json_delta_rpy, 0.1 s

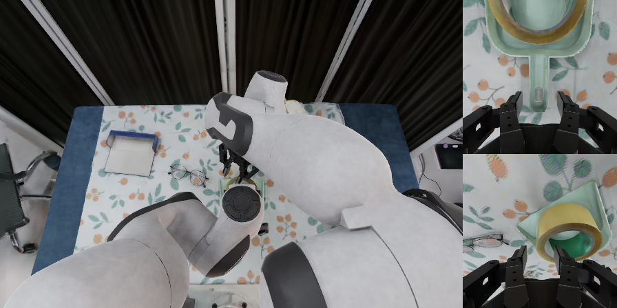R 477 -21 83, -43 27 -86, -54 -84 0, 36. L 315 -53 55, -3 0 -100, 4 -100 0, 46. Camera 215 -59 876, 38 5 -92, 5 -100 -4

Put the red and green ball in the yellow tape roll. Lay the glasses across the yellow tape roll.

{"right": {"position": {"x": -0.4, "y": 0.1, "z": -0.9}}, "left": {"position": {"x": 5.2, "y": 4.1, "z": 12.3}, "rotation": {"roll": -0.2, "pitch": -0.2, "yaw": 1.6}}}
